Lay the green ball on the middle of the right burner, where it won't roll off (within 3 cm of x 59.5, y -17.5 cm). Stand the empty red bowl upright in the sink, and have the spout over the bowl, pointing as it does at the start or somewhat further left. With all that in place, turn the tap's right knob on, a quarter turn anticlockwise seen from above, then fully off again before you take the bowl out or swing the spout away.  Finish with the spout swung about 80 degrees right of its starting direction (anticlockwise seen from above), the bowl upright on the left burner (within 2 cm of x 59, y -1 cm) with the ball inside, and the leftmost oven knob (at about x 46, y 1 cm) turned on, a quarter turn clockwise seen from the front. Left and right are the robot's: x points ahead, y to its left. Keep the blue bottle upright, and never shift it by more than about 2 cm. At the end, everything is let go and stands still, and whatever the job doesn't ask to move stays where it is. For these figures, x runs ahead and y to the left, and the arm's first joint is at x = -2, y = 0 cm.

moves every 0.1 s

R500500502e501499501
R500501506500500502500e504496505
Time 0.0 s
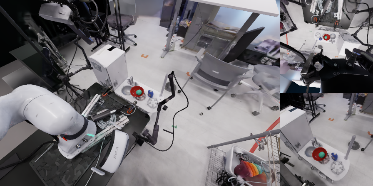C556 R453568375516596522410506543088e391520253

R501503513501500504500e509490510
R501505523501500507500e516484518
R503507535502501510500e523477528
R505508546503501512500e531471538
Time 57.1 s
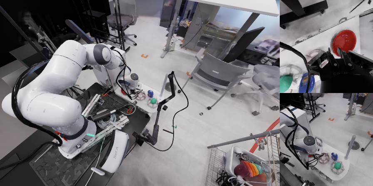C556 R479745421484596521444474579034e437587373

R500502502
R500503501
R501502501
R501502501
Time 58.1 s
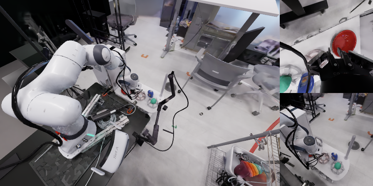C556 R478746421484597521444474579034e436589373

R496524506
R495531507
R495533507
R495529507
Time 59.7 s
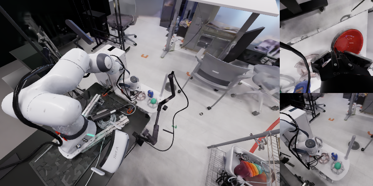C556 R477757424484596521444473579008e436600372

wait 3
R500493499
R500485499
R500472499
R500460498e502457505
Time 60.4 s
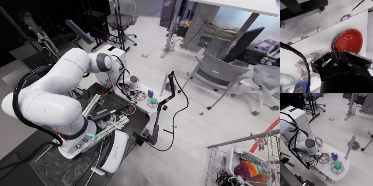C556 R477756425485597521444474579007e436599372

R499462497e503458504
R497467497
R496476494
R496483492
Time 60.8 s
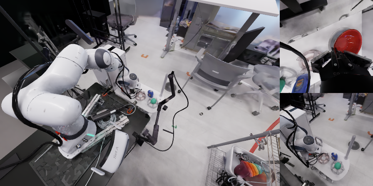C556 R477750426487597521444475579007e436594373

R497487492
R498488493
R498488495
R499491496
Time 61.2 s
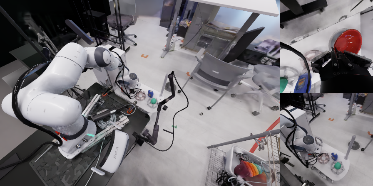C556 R477748425486597521445475579007e436591373

R498494497
R498498498
R498501499
R499503500
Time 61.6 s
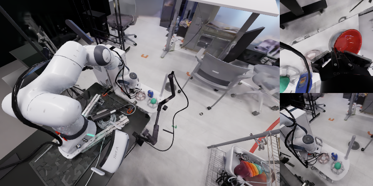C556 R477746424485597521445475579007e436589373

R500503501
R500502501
R501502502
R501502502
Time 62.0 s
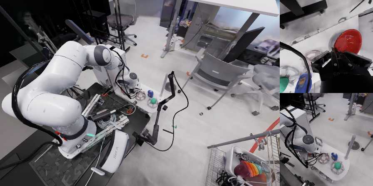C556 R476746424485597521444474579007e436589373

R501502502
R501502502
R502502502
R509491494503500503493
R517481486505500507493
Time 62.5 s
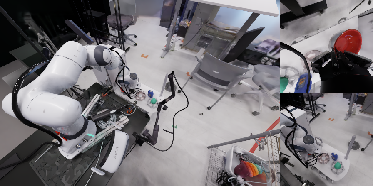C556 R477746423483596521444473578007e438588372

R528476479505501507493
R535472473504502505493
R530473476502502503493
R527479476
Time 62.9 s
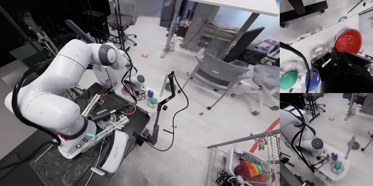C556 R489741417479594525446467578007e447584369

R526485477
R526490477
R530493476
R534494475
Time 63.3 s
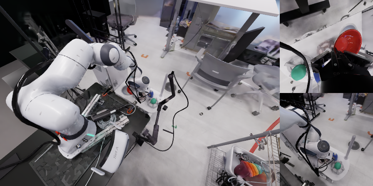C556 R498739411479594525447467578007e452583367

R535495477
R535497480
R533498484
R528500487
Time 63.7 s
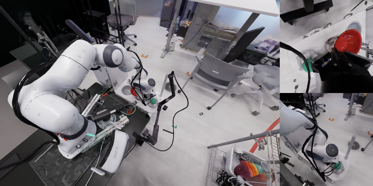C556 R509737404478594526447467578007e457583365

R524503490
R518505492
R513510495
R509512496
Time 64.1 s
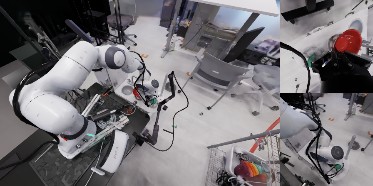C556 R514737402478594526448466578007e460584363

R508514497
R507514498
R506515499
R505515499
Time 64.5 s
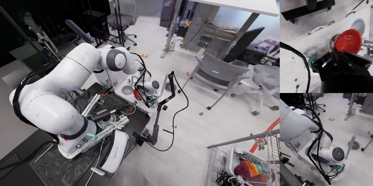C556 R515740401478594526447466578007e461586363

R504513500
R503510500
R503507501
R503505501499499500525
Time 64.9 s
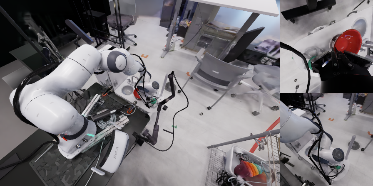C556 R516741401478594526447467578007e461588362

R503504501499500500525
R503504500499500500523
R502504499499500500515
R501504498499500500506
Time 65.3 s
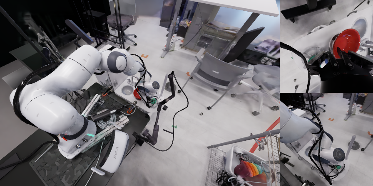C556 R516742401478594526446466577032e461589362

R500503499
hold
hold
hold
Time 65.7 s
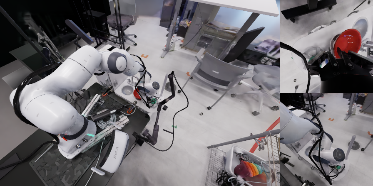C556 R516743401478594525446467577032e461590362

hold
hold
hold
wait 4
R503487496
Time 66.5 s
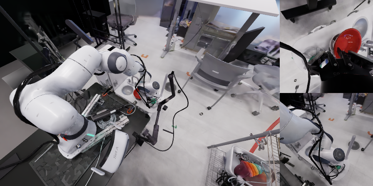C556 R517743401478594525446467578032e461590362

R506474492499499499500
R513469491498495497540
R516466490497492494540
R520471491496487491540
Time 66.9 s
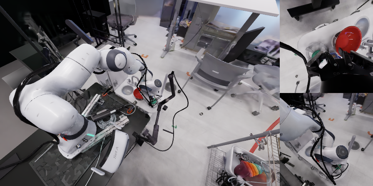C556 R523737399481596522442471576048e461587362

R521477491495484489535
R523483490494481487526
R526487489494480486518
R520491492496485489509
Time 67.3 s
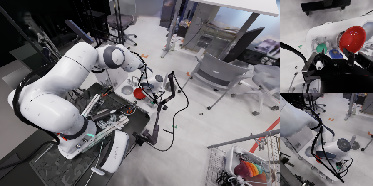C556 R530732398488598514428482567079e459585364

R520494493496485490500
R520497493496485490500
R522498493496485490500
R517500496497489492500
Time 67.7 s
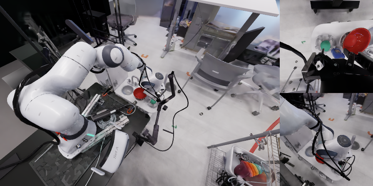C556 R535730396493599508420490558079e457585364

R515504496497490493500
R514506497496490494500
R515508496496490495500
R515509497496490495500
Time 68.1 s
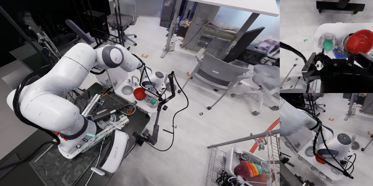C556 R537730395496600504415495553079e457587365

R514509497496491496500
R513508498496491497500
R510507499497493498500
R507505500499495498500
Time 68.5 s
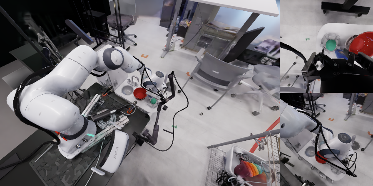C556 R540731394498600500412499548079e457590365

R504504501500497499500
R503503500
R502502501
R502502500
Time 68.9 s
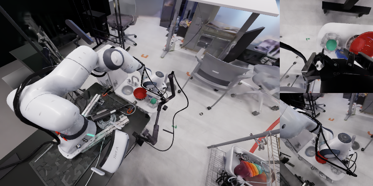C556 R541732394499600500412499547079e457591364

R502502500
R501502500
hold
hold
